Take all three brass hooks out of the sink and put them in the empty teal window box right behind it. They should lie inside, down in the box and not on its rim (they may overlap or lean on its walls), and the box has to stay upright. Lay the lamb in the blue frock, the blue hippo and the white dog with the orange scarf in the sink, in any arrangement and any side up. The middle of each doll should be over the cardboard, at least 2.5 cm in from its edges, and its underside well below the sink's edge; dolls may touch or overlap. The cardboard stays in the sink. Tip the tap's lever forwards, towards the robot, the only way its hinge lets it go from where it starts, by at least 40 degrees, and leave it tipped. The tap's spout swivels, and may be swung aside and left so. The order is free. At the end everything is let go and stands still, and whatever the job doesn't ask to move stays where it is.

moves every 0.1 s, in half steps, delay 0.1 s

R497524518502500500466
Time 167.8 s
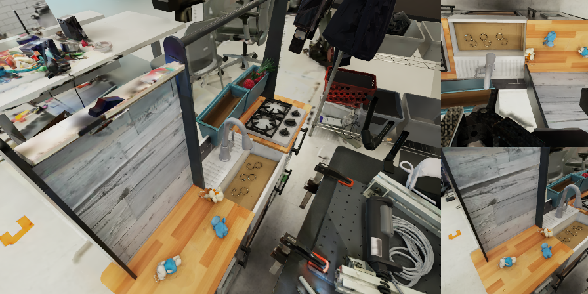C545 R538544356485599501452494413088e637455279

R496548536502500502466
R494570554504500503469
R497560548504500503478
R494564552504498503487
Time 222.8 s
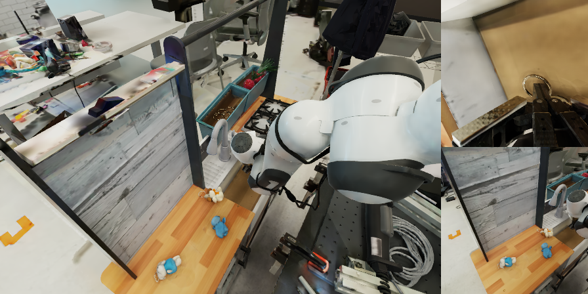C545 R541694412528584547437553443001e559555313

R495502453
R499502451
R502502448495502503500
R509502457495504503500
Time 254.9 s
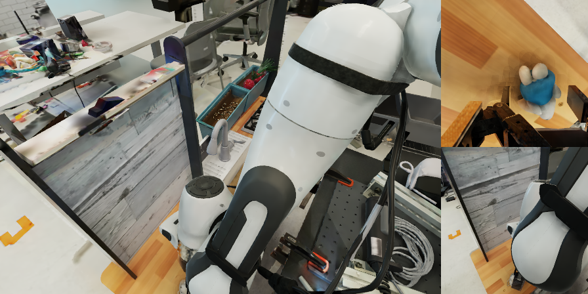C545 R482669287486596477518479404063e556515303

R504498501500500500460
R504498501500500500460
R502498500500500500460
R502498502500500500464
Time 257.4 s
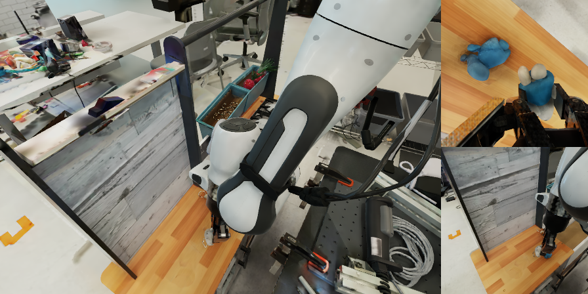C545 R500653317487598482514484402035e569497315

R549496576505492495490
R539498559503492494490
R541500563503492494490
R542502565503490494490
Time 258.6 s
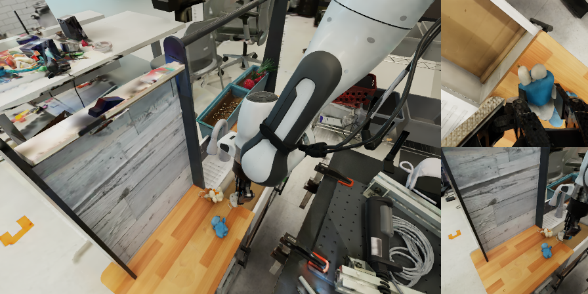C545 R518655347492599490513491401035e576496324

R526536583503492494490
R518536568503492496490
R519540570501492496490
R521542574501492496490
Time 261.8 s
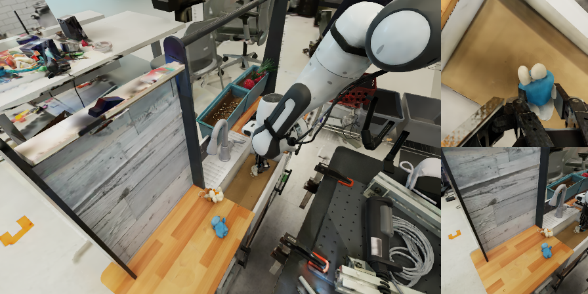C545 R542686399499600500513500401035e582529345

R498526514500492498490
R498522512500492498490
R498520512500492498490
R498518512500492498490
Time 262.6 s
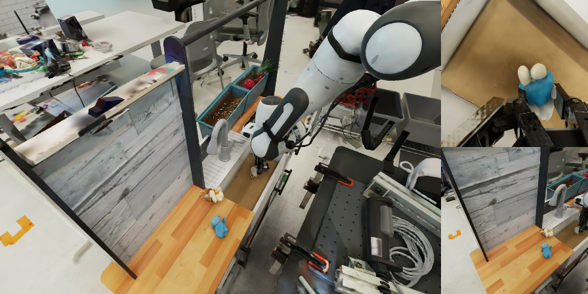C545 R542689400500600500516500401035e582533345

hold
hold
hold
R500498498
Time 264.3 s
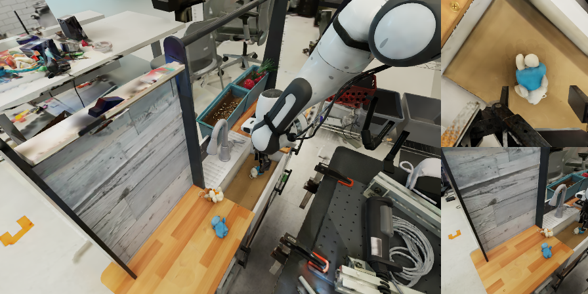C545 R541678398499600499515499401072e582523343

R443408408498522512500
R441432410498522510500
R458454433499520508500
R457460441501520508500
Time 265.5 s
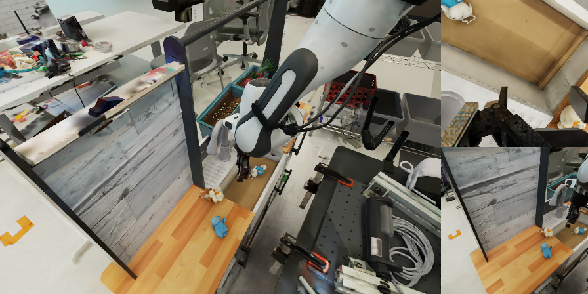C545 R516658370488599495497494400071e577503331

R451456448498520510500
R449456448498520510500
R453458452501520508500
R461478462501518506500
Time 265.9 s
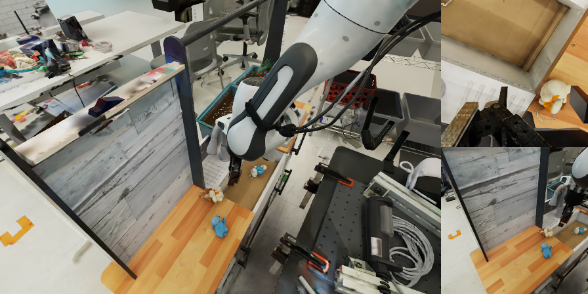C545 R509654363485599494491492401071e575501328

R470496471501516506500
R477508478501514506500
R482514487501512504500
R483518491501512504500
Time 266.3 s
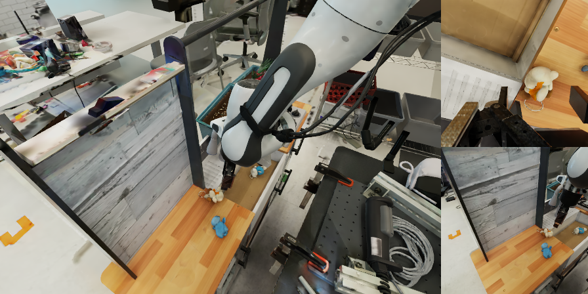C545 R505653359484598493489492401071e574500326

R481518493501512504500
R477518494501512506500
R472518496501510506500
R470520495503510507500
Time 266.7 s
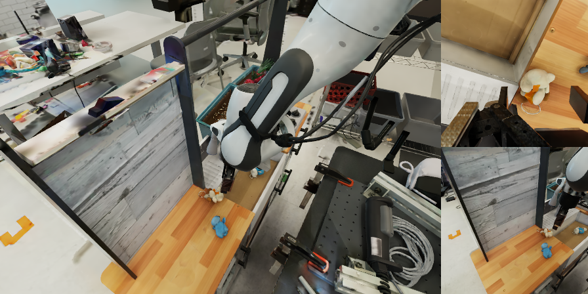C545 R505655357484598493488491401071e573502325

R474516500503510507500
R478512501503510505500
R479508503501510504500
R481504505501510504500
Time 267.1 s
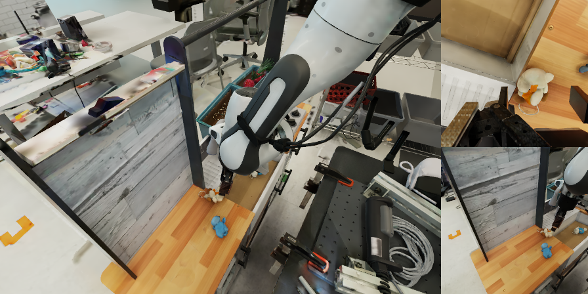C545 R504657356483598493487491401071e572503325

R483504505501510504500
R485504504501510504500
R487506504501508504500
R490506500502506502500
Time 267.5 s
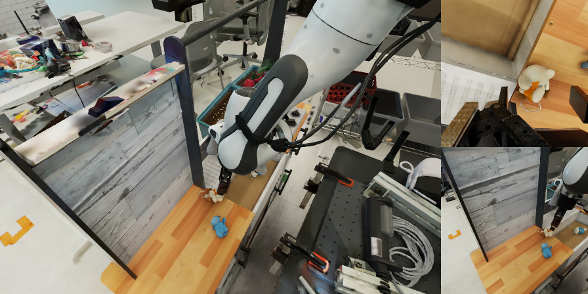C545 R502657357482598494484491402071e572504325

R494504501
hold
hold
hold
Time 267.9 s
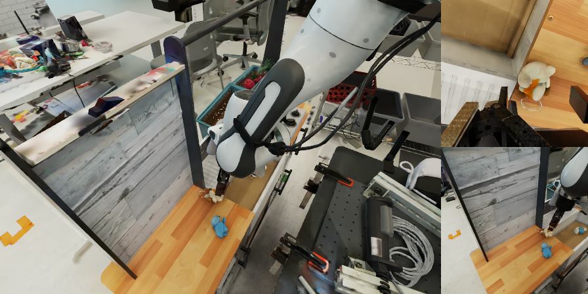C545 R501658357481598495483491402071e571505325

R504498503
R504498501
R504498501
R504498501
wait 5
R499518496
R495534495
R493542495
R488548498
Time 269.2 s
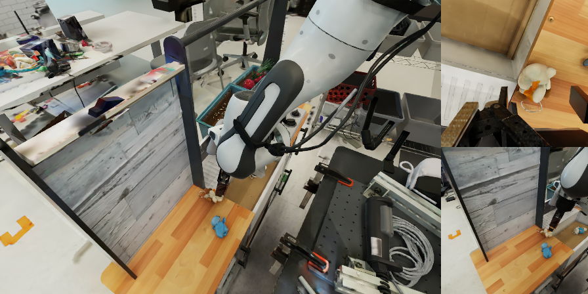C545 R502660356482598494483491402071e571506325

R486548502
R485542504
R485536506
R485532506
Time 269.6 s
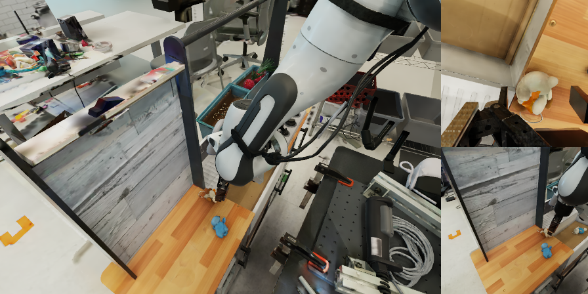C545 R501665356482598494483491402071e569510326

R485530506
R485530506
R487528504
R489522504
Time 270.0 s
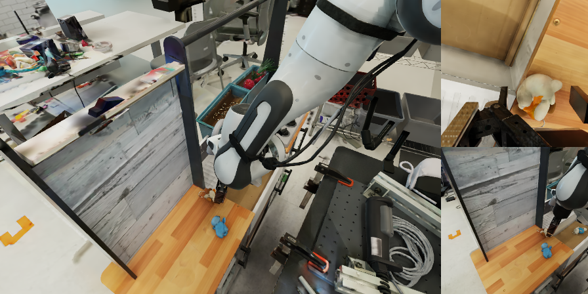C545 R500668355482598494483491402071e568513326

R491518505
R491512507
R491510507
R491508505
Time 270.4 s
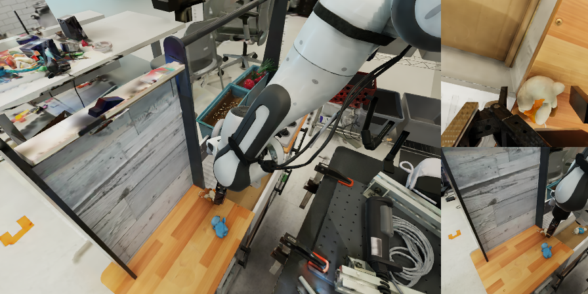C545 R500669356482598494483491402071e568514326

R493508505
R495508503
R498508502
R498504502
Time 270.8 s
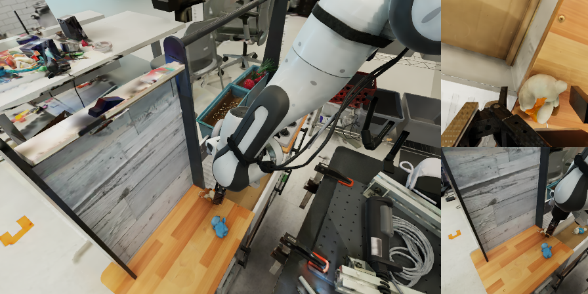C545 R499670356481598495483491402071e567515326

hold
hold
hold
hold
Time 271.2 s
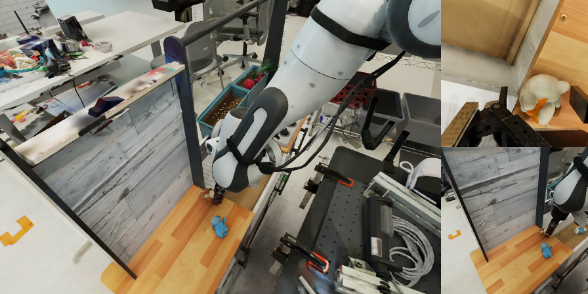C545 R499670356481598495483492402071e567516326

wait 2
R502498500500498500460
R502498500500498500460
R502498500500498500460
R502498498500500500460
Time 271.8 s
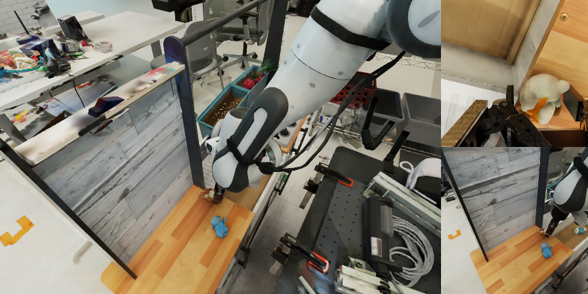C545 R499670356481598495483492402049e567516326

R502498498500500500460
R502498498500500500460
R502500498500500500463
R502500498500500500463
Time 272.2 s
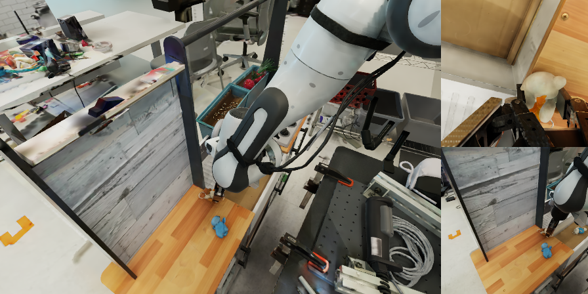C545 R499670356481598495483492402038e567515326

R502500498500500500463
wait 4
R519470511
R535440522500502498490
R557446539
R573462550499504494490
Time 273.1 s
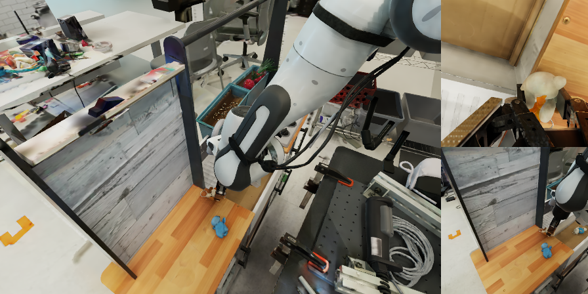C545 R501667359481598497482493402038e569513328

R581484553497502493490
R583504551497502491490
R581516549497502493490
R575520548497500493490
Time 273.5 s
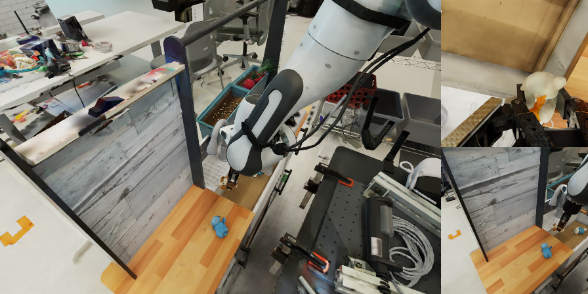C545 R514666368484599498477494403038e573510331

R571524550497500493490
R569528553497500493490
R565534553497500493490
R561546550497500493490
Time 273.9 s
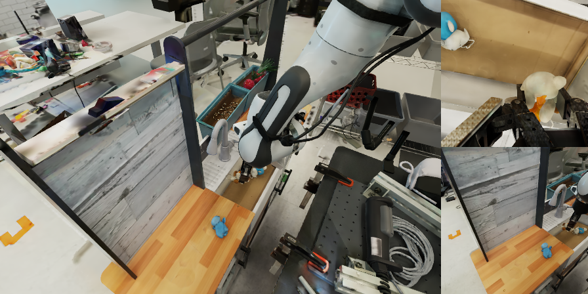C545 R525669377488599499475496403038e577512335

R555558549497500495490
R544560543497500495490
R523570532
R507574521
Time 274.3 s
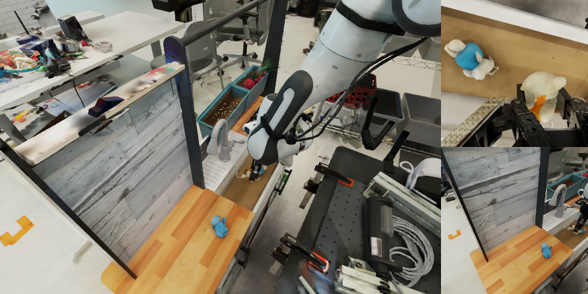C545 R535676382491600499472497404038e579516339

R494572513
R490558511
R488550512
R488542512
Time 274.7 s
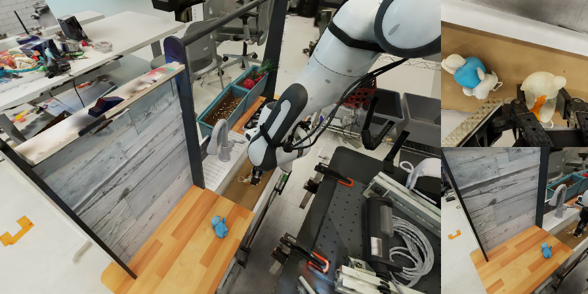C545 R535684382491600498472496404038e578523341

R488538512
R490532511
R490530511
R490530511
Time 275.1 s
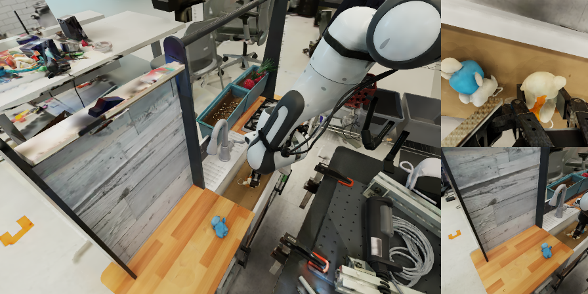C545 R535688383491600498472496404038e578527341

R490530511
R490532511
R493528509
R493522509
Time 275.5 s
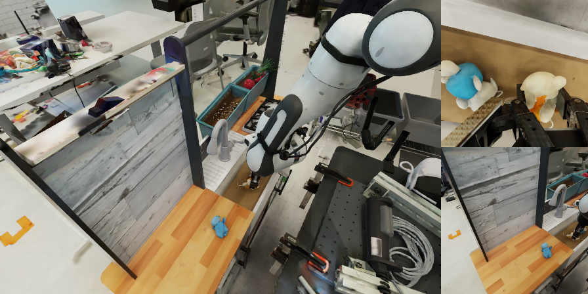C545 R535690383491600498472496404038e578529341

R493516509
R492512511
R492510511
R493508507
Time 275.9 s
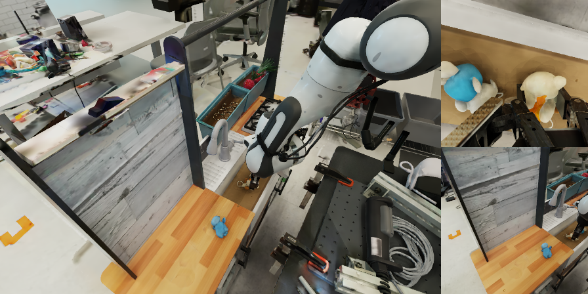C545 R534692384491600499473496404038e578531341

R495508503
R498504500
R499502496
R499500496
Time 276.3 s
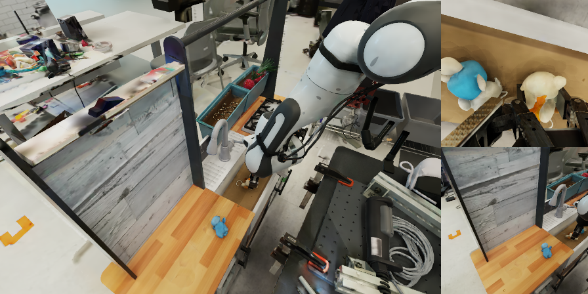C545 R534693385491600499474496403038e578533342

R499498496
R499498496
R501498496
R501498496
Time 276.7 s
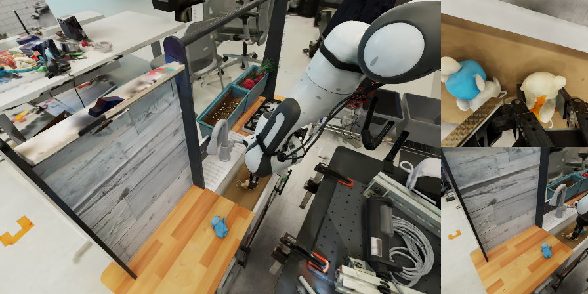C545 R534693384490600498474496404038e578533342

hold
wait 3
R502490500498500500524
R502482500498500500524
R500440498500502500524
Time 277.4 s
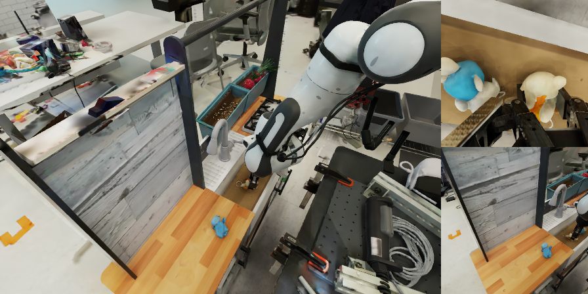C545 R534693384491600498474495404044e578531342

R497398493500504500517
R489372470498508498508
R480360444499512496500
R474384419497518493500
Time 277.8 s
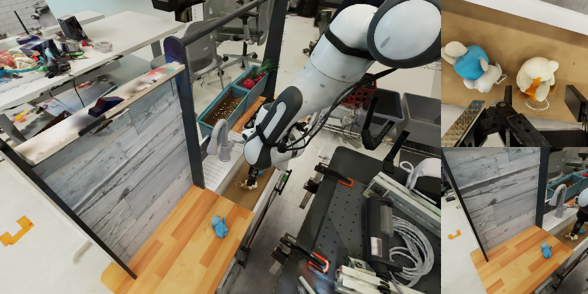C545 R531681384489599498472495404062e578523340

R473414403499520492500
R482444408500520490500
R485460415502522488500
R484466421504522490500
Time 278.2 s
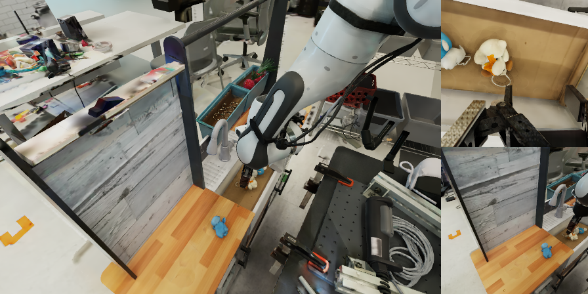C545 R523671370491599496465493406061e573512332

R484466433504522490500
R478464432505522493500
R474460431505524493500
R477462438505522493500
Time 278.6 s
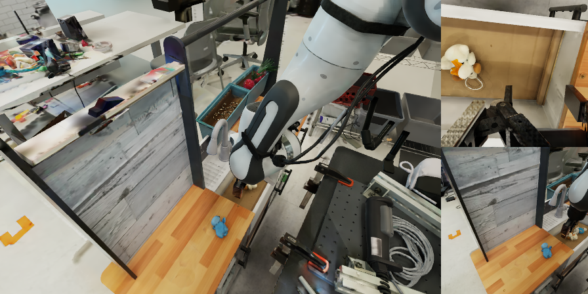C545 R518669359493600496457494410061e567509323

R474462433505522493500
R475460429505524493500
R478462436503522492500
R476462434503522492500
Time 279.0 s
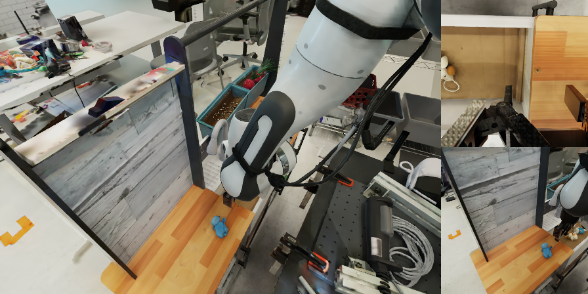C545 R512666347495600498450496414061e563506313

R476462435503522492500
R477464440505522495500
R488468460505518495500
R493472467505516497500
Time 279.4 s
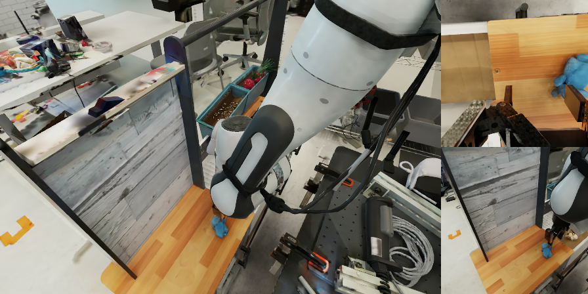C545 R506663337497600498444497417061e560504304

R496474473505516497500
R497474477503514496500
R497474477503514496500
R497474481503512496500
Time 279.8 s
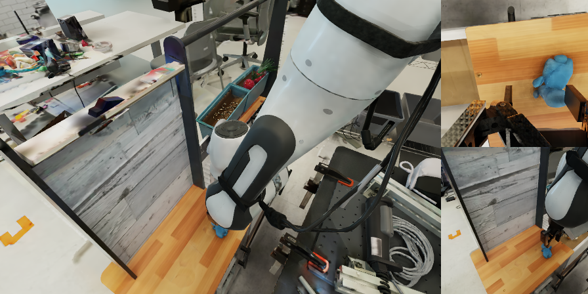C545 R504662333498600498440498420061e559503300

R497476483505512497500
R498478486505512497500
R498478486505510497500
R496480485502510498500
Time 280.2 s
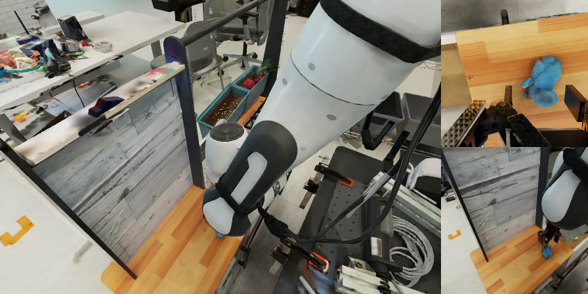C545 R503661330499600499438499421061e558503297

R498480490502510498500
R501480496502508498500
R502482500502508498500
R503482505504508499500
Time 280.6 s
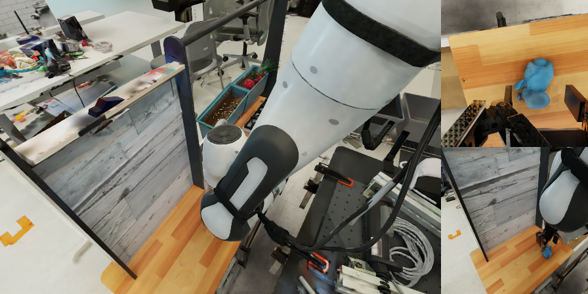C545 R502660328499600499438499422061e558502295

R503484505504508499500
R504484503504506499500
R504486499
R505488497
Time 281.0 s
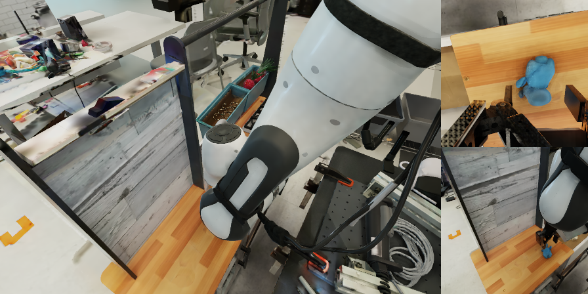C545 R502659329500600500436500423061e558502294

R506492499
R506498501
R504500503
hold
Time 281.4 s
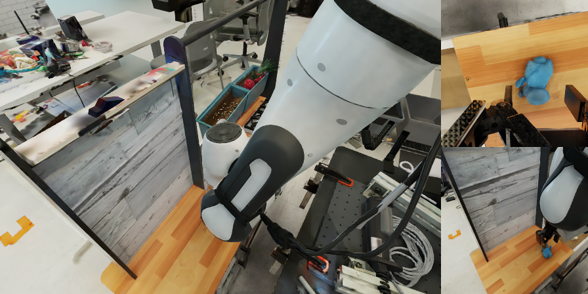C545 R503658329500600501435500424061e559501293

hold
hold
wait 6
R496522499500500500514
R494538497498500500514
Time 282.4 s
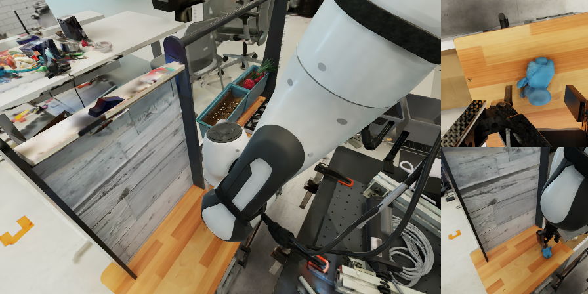C545 R503658329500600501435501424064e559501293

R494546497498500502512
R492554501
R491554505
R489550508
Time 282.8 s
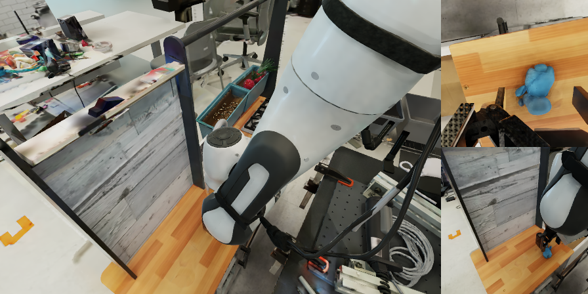C545 R504662327502600499435500424076e558504294

R486546510
R485542508
R485540508
R487538508
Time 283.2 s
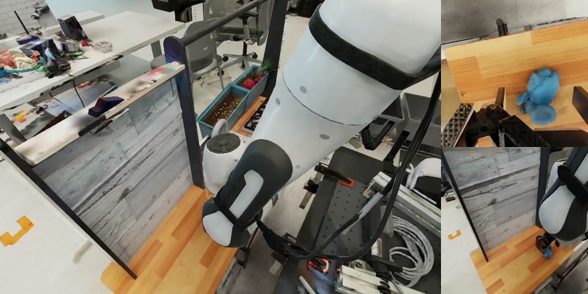C545 R504666327502600498435500424076e556507295

R487538508
R489532508
R487526508
R489520508
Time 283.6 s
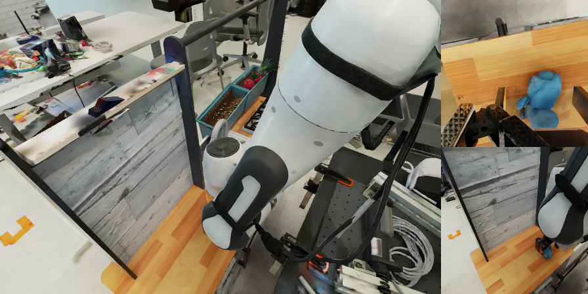C545 R504669327502600499435500424076e556509296

R487518508
R489516508
R489516506
R493516507
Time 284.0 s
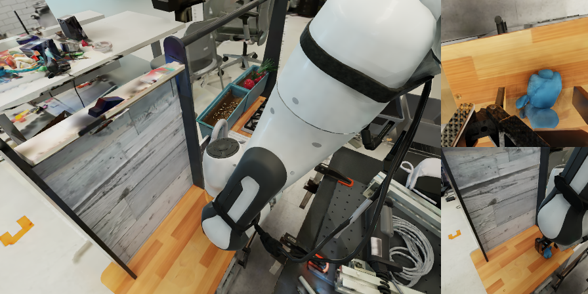C545 R503669328501600499435500424076e555510296

R495514503
R496508501
hold
hold
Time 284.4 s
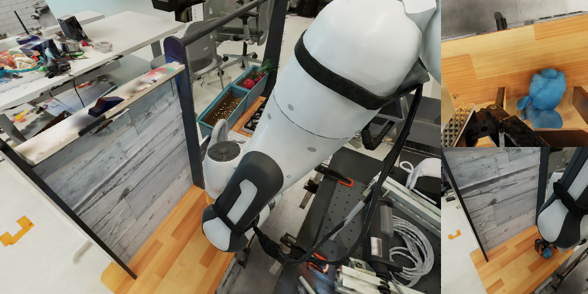C545 R503672328500600500435500424076e555512297

R500496500
R502496500
R502496498
R502496498
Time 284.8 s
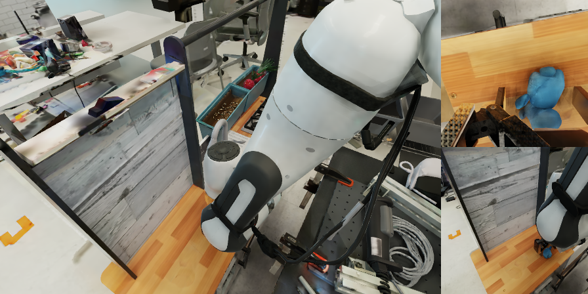C545 R502672328499600500435499424076e555512297

R502496498
R502496498
R502496498
R502496498
R502496498500500498460
R502496498500500498460
R502496498500500498460
R502496498500500498460
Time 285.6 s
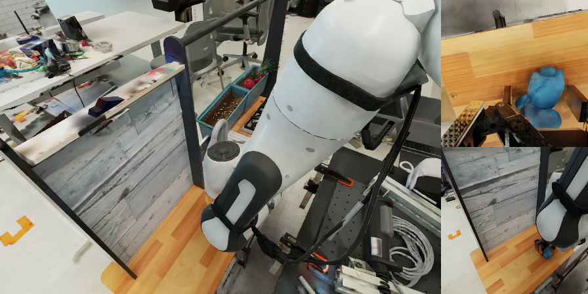C545 R502672328499600500435499424054e555512297

R502496498500500498460
R504496499500500498460
R508500499500500498461
R510504500500502498463
